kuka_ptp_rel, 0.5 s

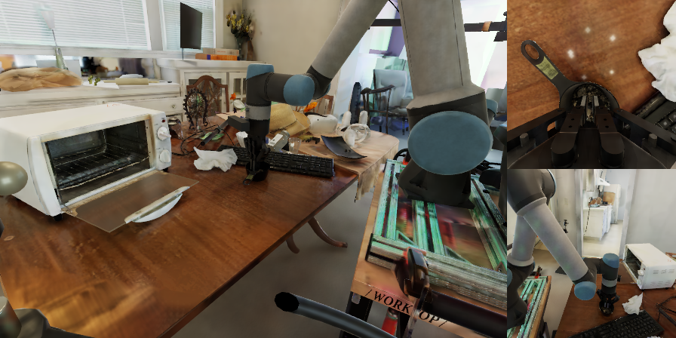R joints -204 -67 127 -150 -90 -70, 478 -62 47, 0 0 -100, 72 -69 0, 8. Camera 287 674 374, 23 -88 -41, -96 -28 4

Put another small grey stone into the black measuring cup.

PTP_REL {A1 -0.42, A2 -2.95, A3 -0.13, A4 3.17, A5 0.02, A6 -0.41}
GRIP(20.9)
